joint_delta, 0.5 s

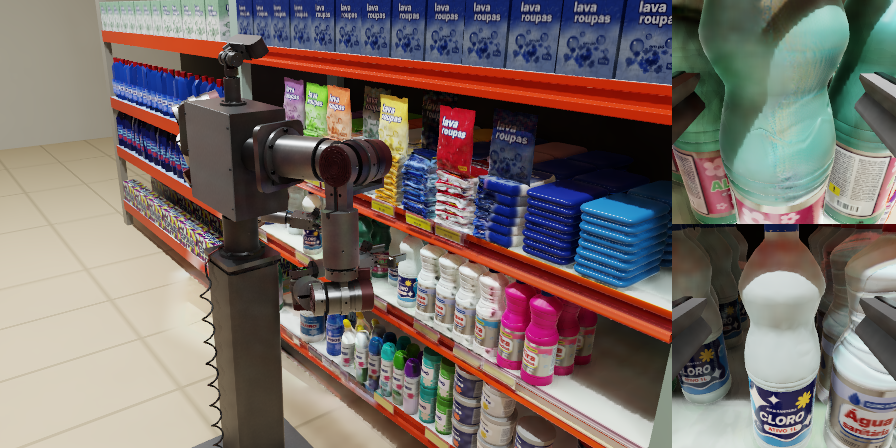R joints 87 -88 -139 -79 86 -62 -71, 347 -214 202, 99 5 -9, 5 -100 -1, 78. L joints 71 61 -12 -75 103 44 -147, 419 118 170, 70 -71 -8, -71 -70 0, 81. Camera -766 -1443 892, 55 76 -34, 81 -59 0

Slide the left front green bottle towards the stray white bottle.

R500500500500500500500501 L493510500512498500497502
